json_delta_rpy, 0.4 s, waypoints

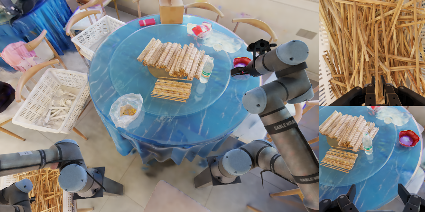R 370 -450 417, 47 2 -88, -2 -100 -3, 88. L -58 806 -162, 0 0 -100, 15 -99 0, 16. Camera -139 -17 1063, 50 -3 -87, -9 -100 -2

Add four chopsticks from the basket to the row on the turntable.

{"left": {"position": {"x": 0.9, "y": 0.1, "z": -32.0}, "rotation": {"roll": 0.0, "pitch": 0.0, "yaw": 0.1}}}
